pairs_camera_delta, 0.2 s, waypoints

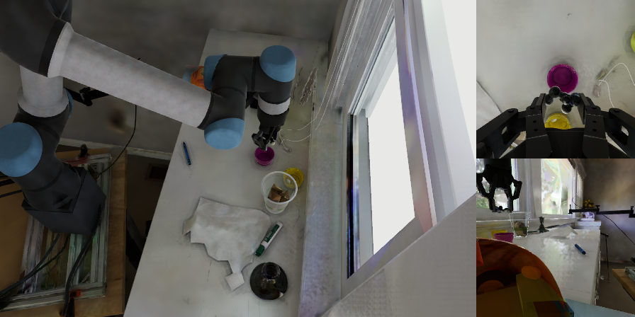R 85 -52 985, 0 53 85, 62 -67 41, 39. Camera 933, 0 -52 -85

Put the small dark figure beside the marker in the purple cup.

position x=-4 y=+16 z=+36 rotation rx=+0.1 ry=-0.2 rz=+0.1 grip=-39
